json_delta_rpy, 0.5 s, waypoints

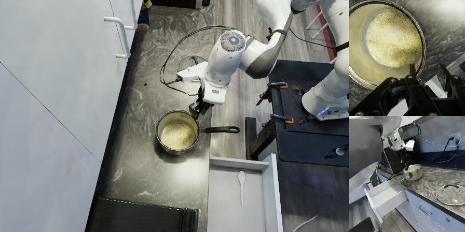R 595 210 142, 16 15 -97, -75 -63 -22, 36. Camera 667 629 939, 3 -45 -89, -100 -7 1

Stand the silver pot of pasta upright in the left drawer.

{"arm": {"position": {"x": 12.4, "y": -3.5, "z": -61.1}, "rotation": {"roll": -0.5, "pitch": -0.4, "yaw": -0.5}, "grip": 0.42}}
